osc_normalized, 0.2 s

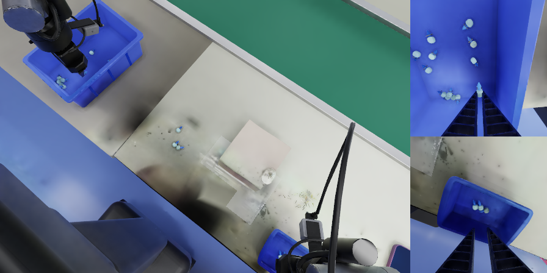R 229 -407 81, 0 0 -100, 49 -87 0, 22. L 292 369 81, 1 0 -100, -10 -99 0, 9. Camera 196 -163 772, 23 17 -96, 61 -79 0

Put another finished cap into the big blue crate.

[0.000, 0.000, 0.000, 0.000, 0.000, 0.000, 0.56, -0.002, 0.035, -0.196, 0.003, -0.001, -0.002, 0.92]
